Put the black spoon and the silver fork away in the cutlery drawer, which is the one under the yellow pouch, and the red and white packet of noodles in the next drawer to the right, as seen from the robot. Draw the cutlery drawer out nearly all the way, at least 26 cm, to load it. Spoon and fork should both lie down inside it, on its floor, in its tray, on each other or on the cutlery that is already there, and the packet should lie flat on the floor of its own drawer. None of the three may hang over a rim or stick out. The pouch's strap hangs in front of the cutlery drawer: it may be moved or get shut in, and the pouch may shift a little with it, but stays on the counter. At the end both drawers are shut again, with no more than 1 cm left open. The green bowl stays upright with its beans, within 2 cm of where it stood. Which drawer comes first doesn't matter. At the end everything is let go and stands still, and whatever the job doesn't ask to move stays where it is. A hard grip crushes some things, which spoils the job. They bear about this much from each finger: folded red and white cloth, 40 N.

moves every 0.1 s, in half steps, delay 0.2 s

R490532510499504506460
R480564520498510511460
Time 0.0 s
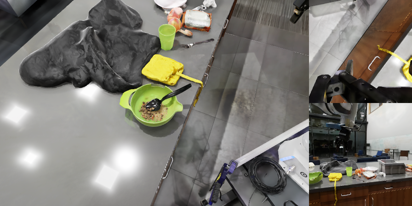C559 R618606385480596483405476479085e662549281

R467606532496516518460
R460632540492520523460
R456646545491522524465
R456648548491520524473
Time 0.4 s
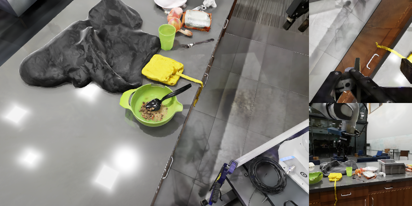C559 R614618389473595484406470484055e661548283

R454648549492520526482
R453646547492520526490
R453644547493520525500
R454646549493518525500
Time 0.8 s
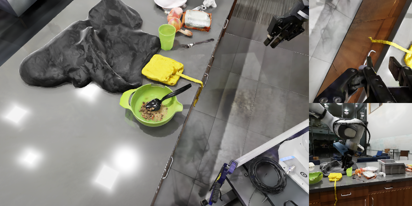C559 R608640396459590484409458497028e658545294

R454646552493518525500
R455648553493518525500
R457652556494520522500
R458654558494520519500
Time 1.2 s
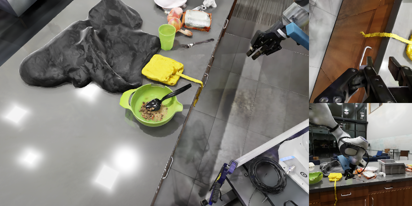C559 R600661401445582486417445508028e652543311

R459656562494518519500
R458656568494518519500
R459658572495518521500
R455658570495518521500
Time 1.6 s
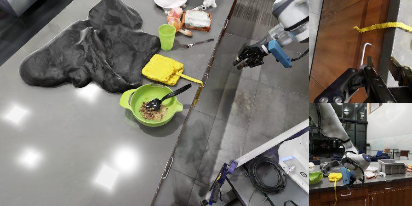C559 R594682407434574491426436519028e641547332

R456640562495514521500
R460622557494512519500
R473580545498506514500
R485542536500504510500
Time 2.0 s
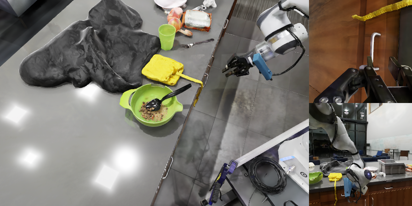C559 R588703413427568495433431528028e629557352

R490512527502502509500
R491492522503502508500
R492486516503502508500
R494488512502502506500
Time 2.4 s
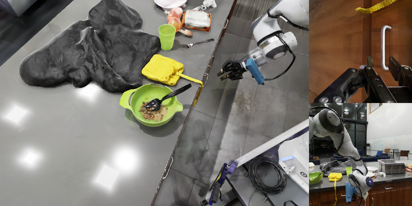C559 R587710416426567495435430529028e625563360

R496490508
R498494504
R498496501
hold
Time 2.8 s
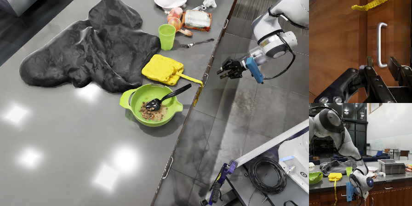C559 R587709418424565496437428529028e626563360

hold
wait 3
R479516498
R454532499
R439546498
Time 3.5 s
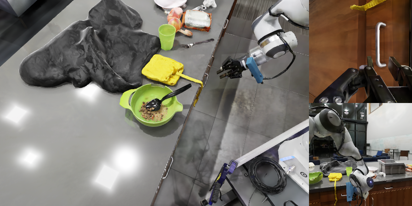C559 R586708418424564496438428529028e625564361

R434560499
R446566500500498493500
R454564502501498492500
R468556504501498492500
